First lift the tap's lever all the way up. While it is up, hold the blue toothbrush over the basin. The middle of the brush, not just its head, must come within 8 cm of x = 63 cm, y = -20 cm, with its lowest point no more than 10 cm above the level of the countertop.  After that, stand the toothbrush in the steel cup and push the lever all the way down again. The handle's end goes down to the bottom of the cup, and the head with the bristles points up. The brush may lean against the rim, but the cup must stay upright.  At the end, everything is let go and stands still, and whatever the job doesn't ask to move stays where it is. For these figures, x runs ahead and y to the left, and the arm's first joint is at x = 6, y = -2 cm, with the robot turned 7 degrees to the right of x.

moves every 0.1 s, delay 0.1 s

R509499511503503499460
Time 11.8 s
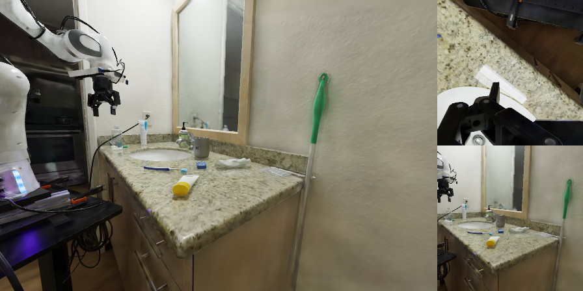C508 R374500435508599486403510520084e321405338

R517499522505505498460
R533497542510510496460
R546496557512513495460
R557495568514516495460
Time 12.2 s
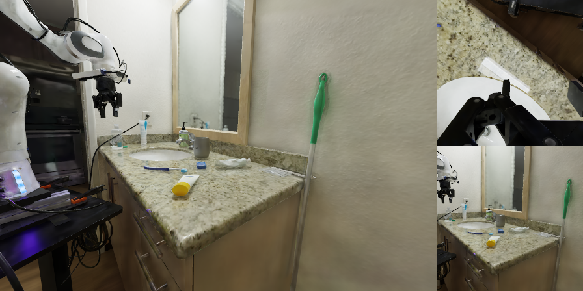C508 R378499442510599493404511525058e322403341

R562495574514518495460
R565496577514519495460
R565497579514519494465
R565497580515518494475
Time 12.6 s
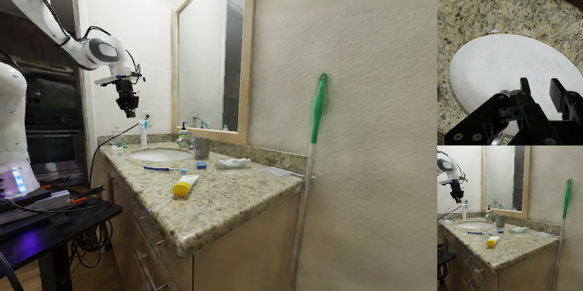C508 R396497464517598510411511544017e329398358

R565497580515518494484
R565497580515518494493
R566496580515518494500
R565496580515518493500
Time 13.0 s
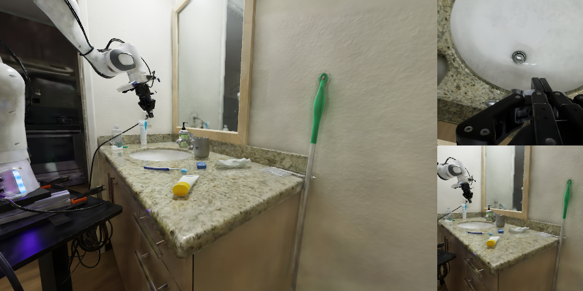C508 R413496486525594523420506560000e339396376

R565496580515518493500
R556497570513515494500
R549498561512513495500
R534498542508509496500
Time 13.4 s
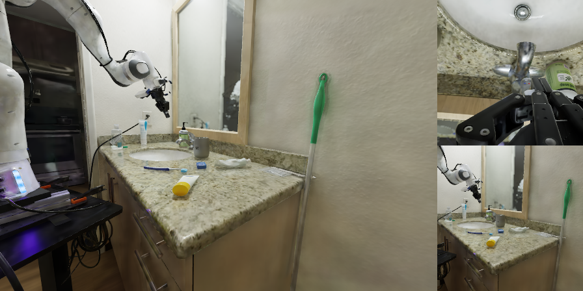C508 R429495505534589531431501572000e348398390

R522497526504505497500
R513496514502503498500
R509494507
R507494504
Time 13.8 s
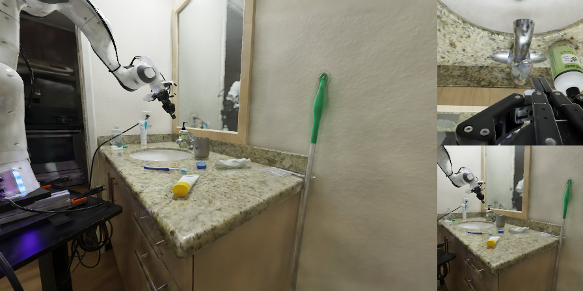C508 R433496510536588532434500575000e351401396

R506495503
R505496502
R503498502
R501500502
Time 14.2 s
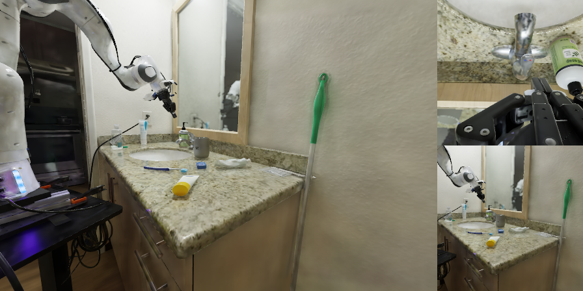C508 R434494511537587533434500576000e352401396

hold
hold
hold
hold
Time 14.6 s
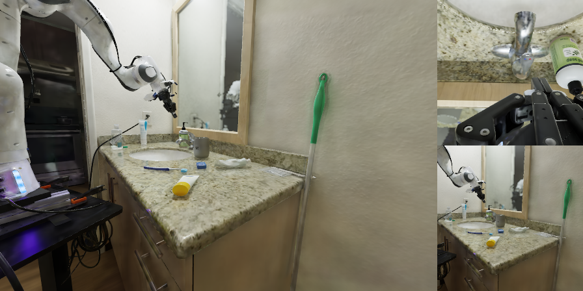C508 R434495511538587533435500576000e352401397

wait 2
R501513499
R501527500
R502548500
R501564500
R504569502
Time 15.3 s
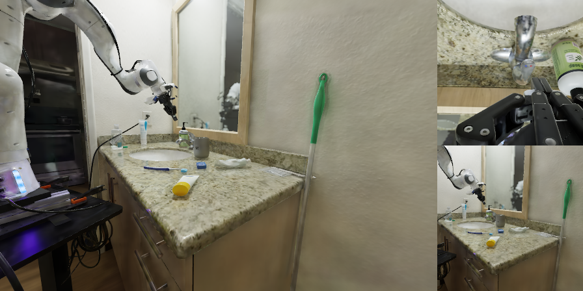C508 R435502512538587532435500576000e354402400

R507566503
R510550507
R513535511
R516511515
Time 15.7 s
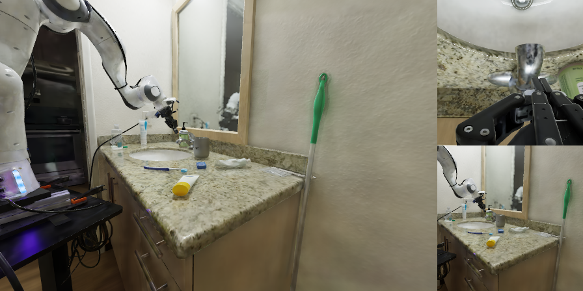C508 R437523512536587532434500576000e360408409

R518494518
R519482518
R518478515
R517480513
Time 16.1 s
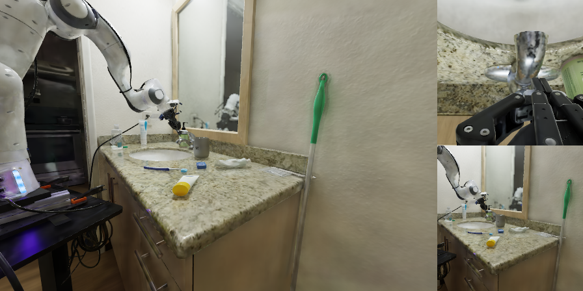C508 R441520518538586533435500576000e363411412

R517480513
R517483513
R516486513
R514490511
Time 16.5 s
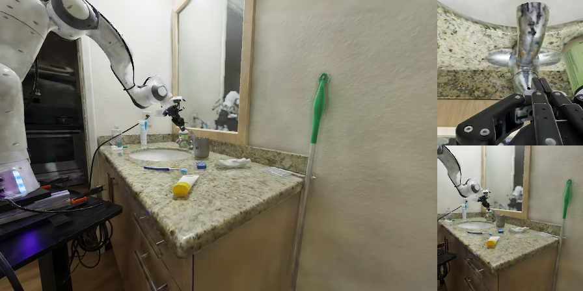C508 R446515521539586533435500576000e364412412

R511493510
R510495508
R509496508
R506496506
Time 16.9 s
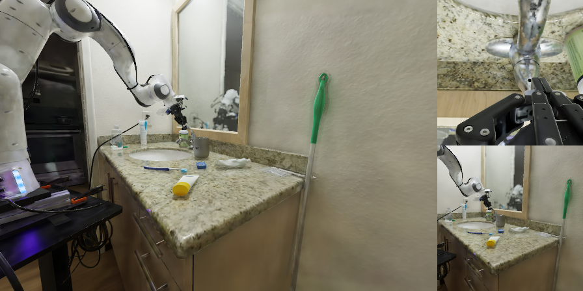C508 R448514523539586533435500576000e365413413

R506495505
R506494505
R505493505
R505493505
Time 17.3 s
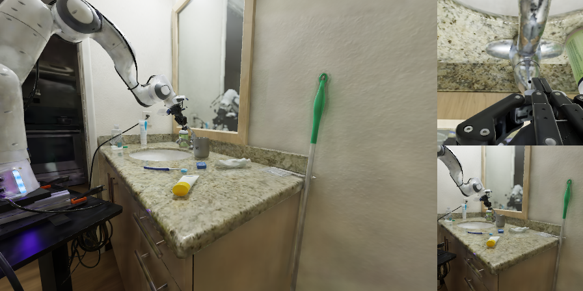C508 R449514523538587532435500576000e366413414

R505493505
R505493505
R506493505
R496491496500501501500
R486489486
R482488463498505507540
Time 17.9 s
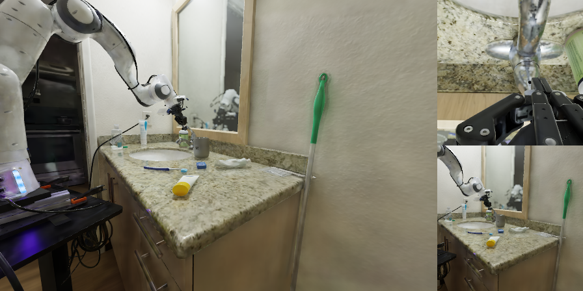C508 R448514523537587532435500576000e365412413

R479486440496508512540
R487488416493511518540
R496490401492512522538
R503494395491513524529
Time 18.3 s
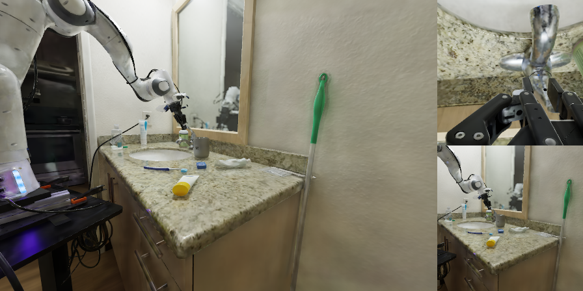C508 R449511508528593525444495583030e364408406

R505498396491514525521
R505503400491514525512
R504505404492514526500
R506507407492514526500
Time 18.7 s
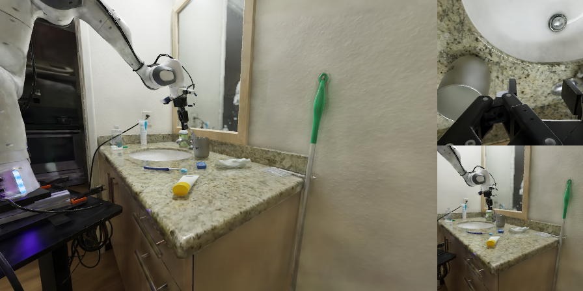C508 R456512477509599513460492591051e365405397

R508506410493514526500
R511507414493514526500
R514510417493514526500
R516514420493515527500
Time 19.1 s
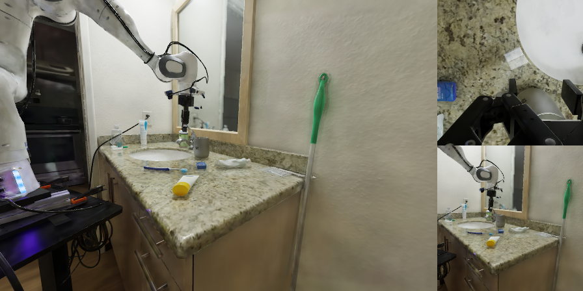C508 R460513448486599505477492597051e370406393

R518517422493515527500
R520519424493515527500
R522520426493515526500
R520517439495513523500
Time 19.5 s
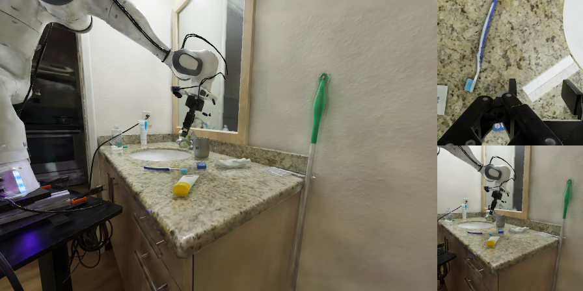C508 R466518422462592501495497600051e382413391

R517515450496511520500
R511509474498506513500
R505503492499503508500
R501498504500501504500
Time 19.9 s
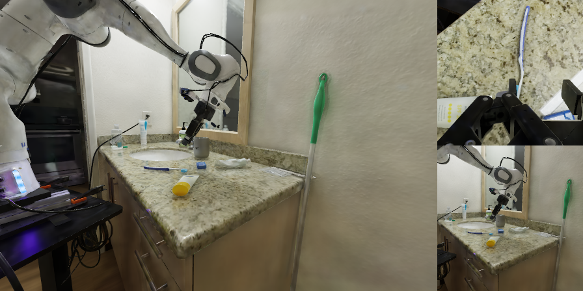C508 R471523407449586502505501600051e393422390

R497494508
R495494507
R494495506
R495497504
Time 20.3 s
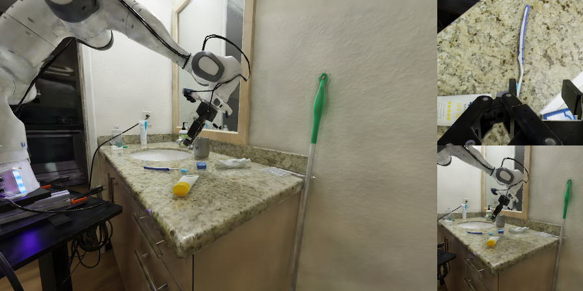C508 R471522409448585502504500600051e395424390

R497498502
hold
hold
hold
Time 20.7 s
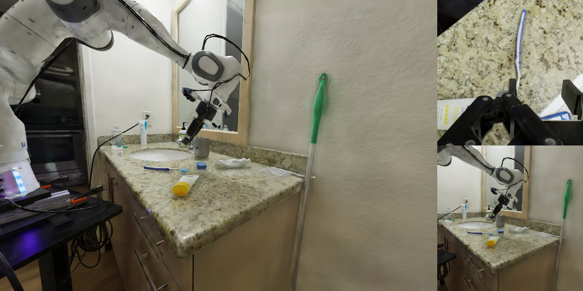C508 R470522409447585502505500600051e395424391

hold
hold
hold
R495514498500500500484
R491527496500501500484
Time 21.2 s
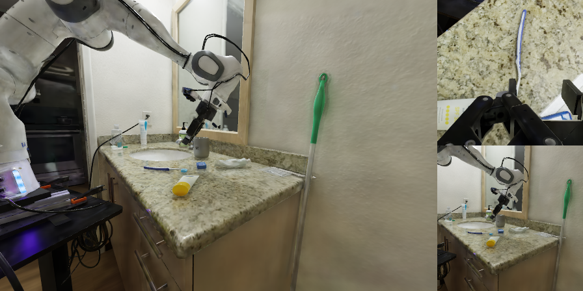C508 R470522409447585502505500600048e395424391

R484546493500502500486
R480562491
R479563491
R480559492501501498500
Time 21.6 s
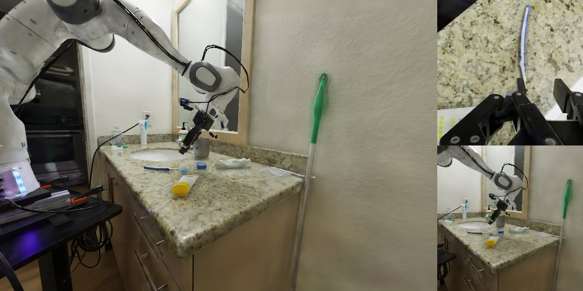C508 R466533408445584503507501600034e396425391

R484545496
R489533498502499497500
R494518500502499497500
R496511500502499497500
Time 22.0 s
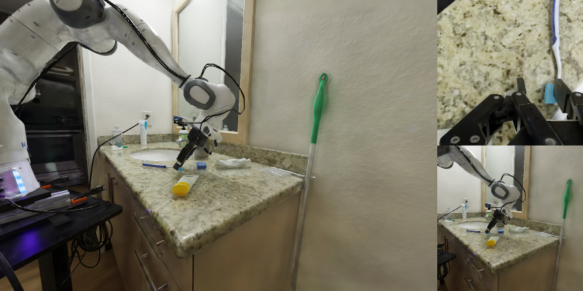C508 R462545406444583504509502600034e397427392

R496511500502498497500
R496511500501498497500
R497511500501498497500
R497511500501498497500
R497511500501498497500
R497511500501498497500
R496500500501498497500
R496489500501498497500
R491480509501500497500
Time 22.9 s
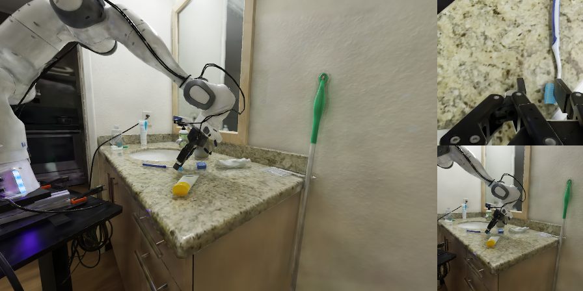C508 R462545406444583504509502600034e397426392

R485472517501501497500
R479483522501503497500
R474497524501504498500
R477510516501503499500
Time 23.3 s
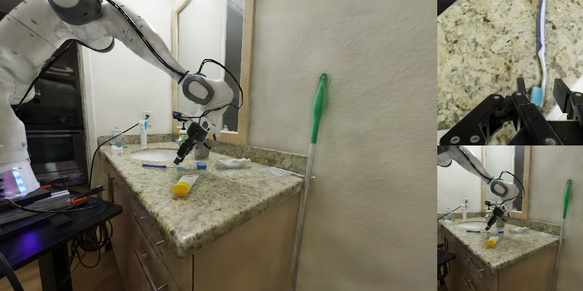C508 R461541411446584505511501599034e395424393

R484520508
R490522502
R495522500501500497500
R497517500501500497500
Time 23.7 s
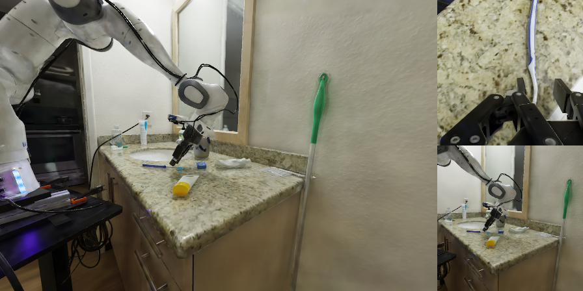C508 R456545414445583506513502599034e393423394

R498511501501500497500
R499507501501499497500
R499504502501499497500
R499504502501499497500
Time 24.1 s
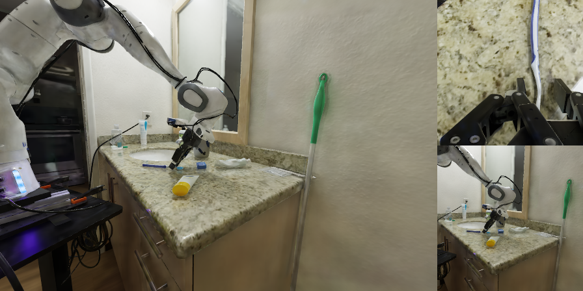C508 R456547414445583506513502599034e394424394

R499504502501499497500
R498503501
R498501500
R497501499
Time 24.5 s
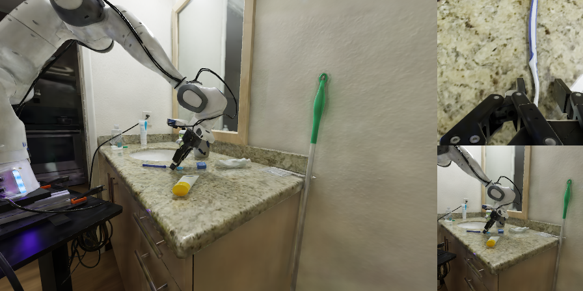C508 R457548414447584506513501599034e394424394

R497501499
R497501498
R498501498
R499500497
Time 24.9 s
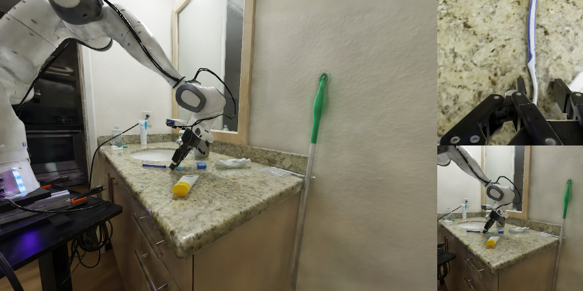C508 R456548415447585507513500599034e393423394

R500500497
R500500497
R500500497
R500500497500500500467
R500500497500500500467
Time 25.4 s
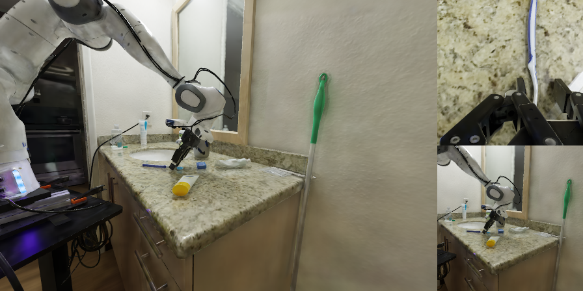C508 R456548415447585507513500599031e393423394

R500501498500500500469
R500501500500500500479
R500502503500499500488
R501502504500499500495
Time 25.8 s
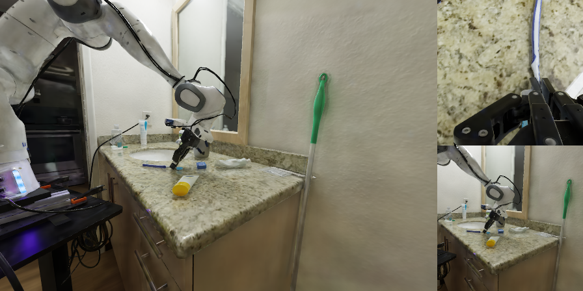C508 R456548413447585507513500599005e393422393

R501502503500500500495
R501502503499500500495
R501502502
R501502502
R501502502
R501502502
R500488504500499498495
R499475506500499496496
R497450513501497492495
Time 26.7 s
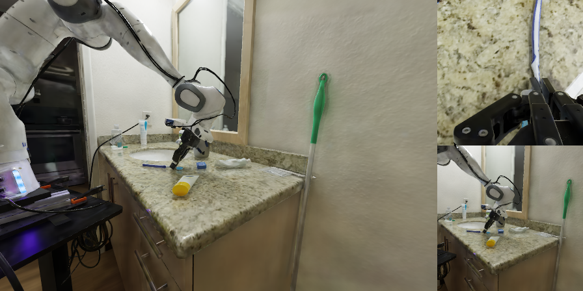C508 R456547414448585507512500599005e391420393

R494426519501496487495
R485421536502494480496
R475424551503492473495
R464438564504491469496
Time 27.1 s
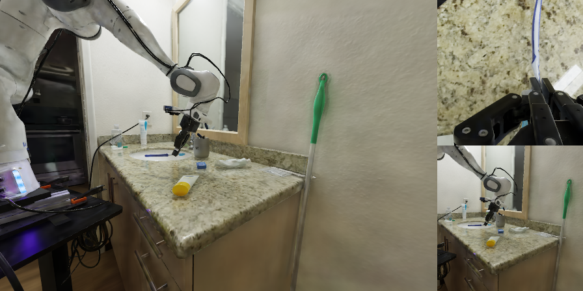C508 R456530424462592506505496600005e379411392

R456451571504490467495
R454459571504490466495
R455463569505491466495
R458464568506491466496
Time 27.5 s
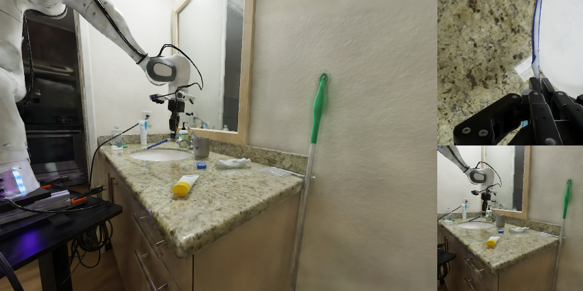C508 R445518449495600507489493599005e358400388

R461464567506491467496
R464463568507491467496
R466464569507491467496
R469464570507491468496
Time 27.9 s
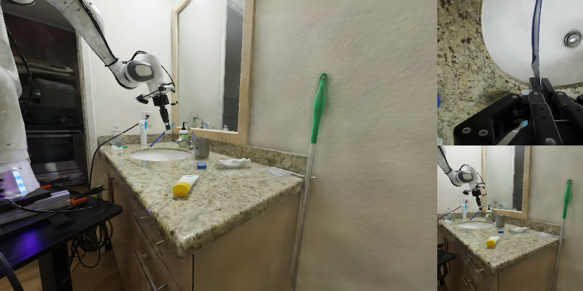C508 R433509472529595513473495596005e346397384

R471465570507491468496
R478469561507493473496
R486472552506495477496
R500477533505499485496
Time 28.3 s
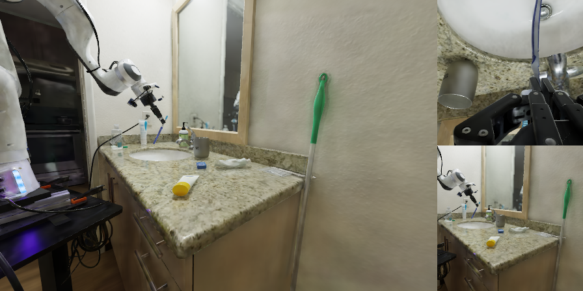C508 R422503490551583522461499592005e342397385

R511482519504502491496
R518487509502504496496
R520490505501505498496
R519491505501505498496
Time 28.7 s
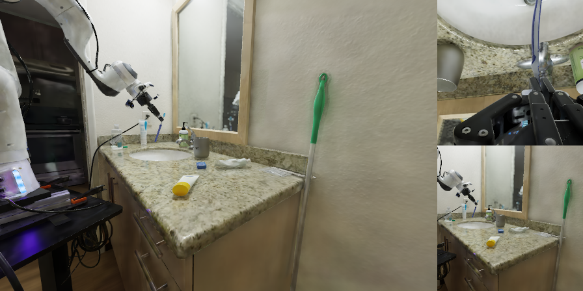C508 R419500496557578526458500591005e342397385

R517492504501504498496
R515494503500504498496
R510497502
R505499501
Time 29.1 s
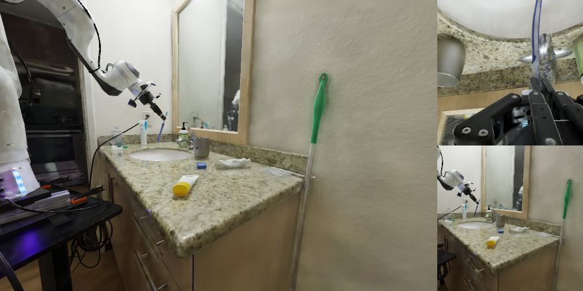C508 R423498496559577526460500592005e343397386

hold
hold
R498499499
R497499499
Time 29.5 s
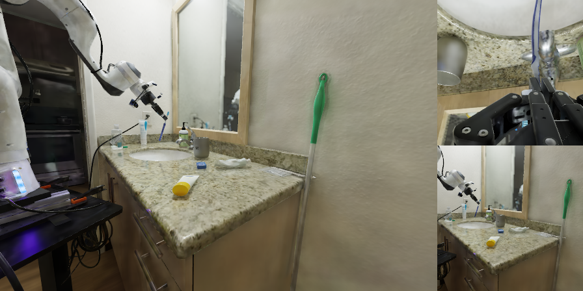C508 R424498497559577525462500592005e343397387

R498499499
R498499499
R498499499
R498499498
R499499498
R499499498
R499499498
R499499498
R499499498
R499499498
R499499498
R499500498
R499500498
R500501498
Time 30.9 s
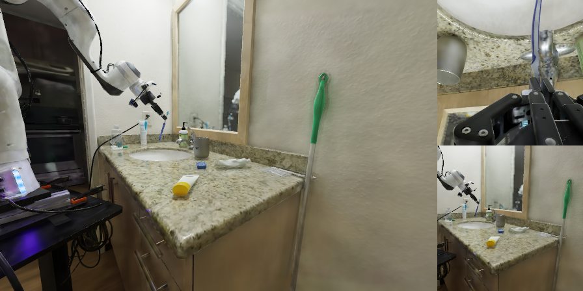C508 R424498497559577525461500592005e343397387

hold
hold
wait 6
R512495497
R525491492
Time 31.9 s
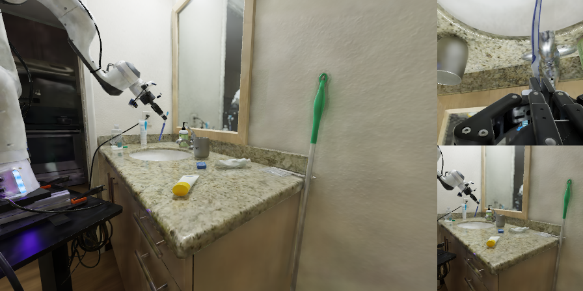C508 R424498496560577524462500592005e343397386

R548482484
R566475479
R579470477
R586469477501497501496
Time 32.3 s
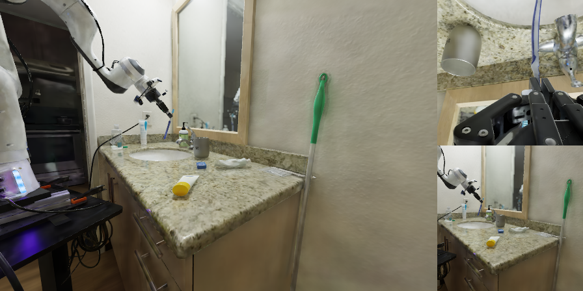C508 R439492488560577522464501593005e345397385

R587470478501497501496
R586473481501497500496
R585481485501497500496
R584487487501497500496
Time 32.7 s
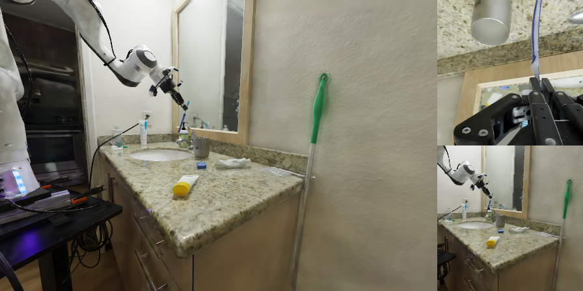C508 R460483478560577522464501593005e348397384

R582495489501496500496
R580500491501497500496
R568517494501497499496
R556532497501497499496
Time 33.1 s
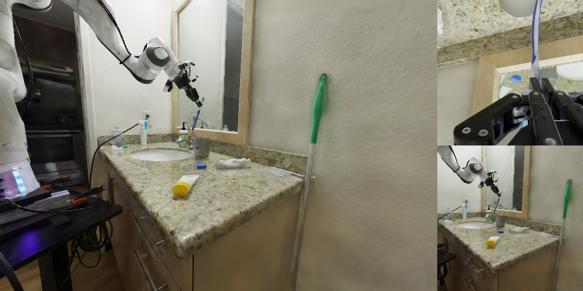C508 R482480470559578523464500593005e357400387

R535547502501497499496
R520556506
R509559507
R503560507
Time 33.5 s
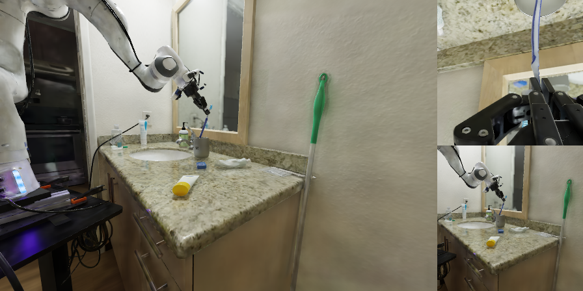C508 R489494469558578523462501593005e365403392

R499555506
R499549505
R500538504
R501530504
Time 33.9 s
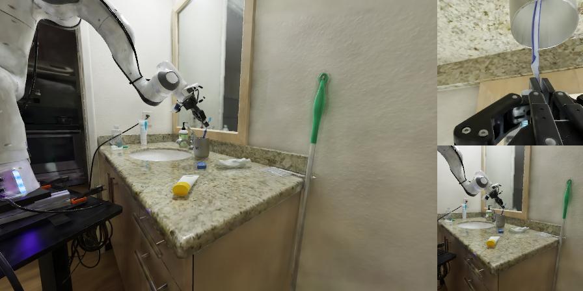C508 R487508469558578523462501593005e369407396

R503519504
R504512504
R504507504
R504505504
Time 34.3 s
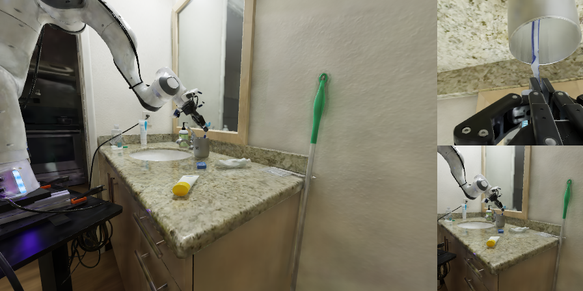C508 R487512469558578523462501593005e371408399

R504505504
R504505504
R504505503
R504504502
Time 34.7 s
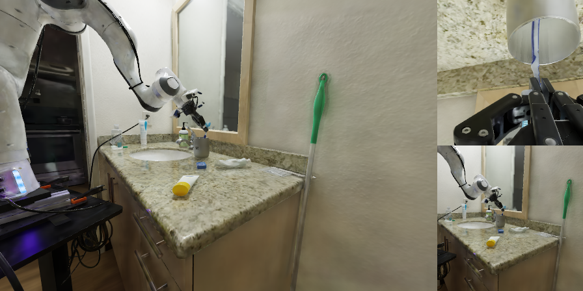C508 R487512470559577524461500592005e371408399

R504502502
R504499502
R503498501
R502498501
